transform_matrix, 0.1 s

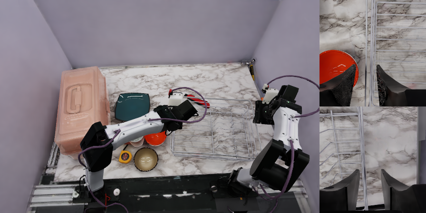R 271 -448 133, 50 -7 -87, -13 -99 1, 36. L 280 -42 133, 66 -6 -75, -11 -99 -1, 36. Camera -154 17 924, 55 -1 -84, -3 -100 -1
right matrix: 0.859 -0.126 0.496 0.271 -0.105 -0.992 -0.070 -0.448 0.501 0.008 -0.866 0.133; gripper: 0.036
left matrix: 0.747 -0.105 0.656 0.280 -0.084 -0.994 -0.064 -0.042 0.660 -0.008 -0.752 0.133; gripper: 0.036

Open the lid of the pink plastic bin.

right matrix: 0.884 -0.023 0.466 0.278 -0.018 -1.000 -0.014 -0.434 0.466 0.004 -0.885 0.175
left matrix: 0.730 -0.139 0.669 0.282 -0.156 -0.987 -0.036 -0.032 0.666 -0.078 -0.742 0.175
